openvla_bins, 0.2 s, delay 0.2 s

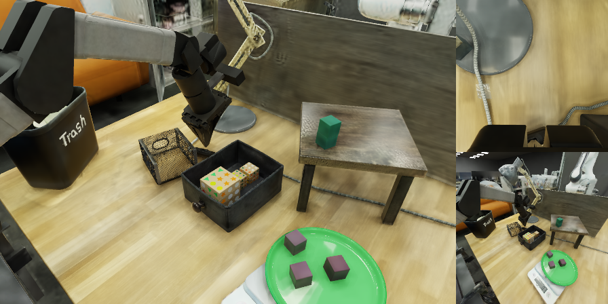R -54 -23 735, 29 55 78, 72 41 -56, 0. Camera 468, -2 -80 -60

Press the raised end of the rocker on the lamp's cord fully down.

127 136 131 125 126 130 0
